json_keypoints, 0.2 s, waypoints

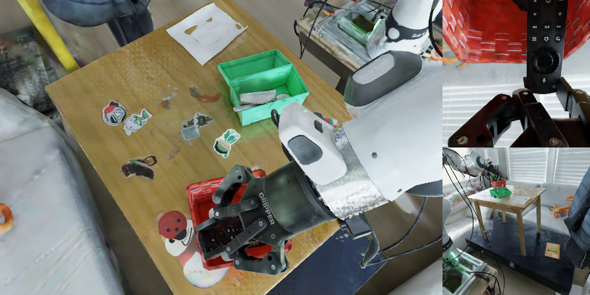R 856 173 126, 72 -26 -64, 35 94 0, 33. Camera 893 242 548, -28 -35 -89, -78 62 0
{"arm": {"points": [769.7, 205.1, 202.5, 847.1, 148.6, 125.6, 865.5, 198.4, 125.8]}}

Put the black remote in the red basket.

{"arm": {"points": [766.2, 210.0, 204.3, 842.8, 143.7, 130.0, 867.2, 213.7, 129.7]}}
